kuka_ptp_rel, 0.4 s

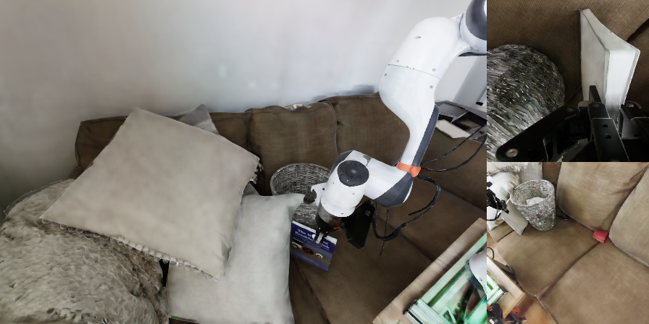R joints 1 42 25 -135 -92 151 83, 358 212 193, 16 -17 -97, -43 88 -22, 10. Camera 69 722 832, 69 -45 -56, -51 -86 6

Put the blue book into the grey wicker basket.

PTP_REL {A1 -10.61, A2 -16.63, A3 14.95, A4 -7.99, A5 36.52, A6 -5.29, A7 -25.99}
GRIP(0.1)
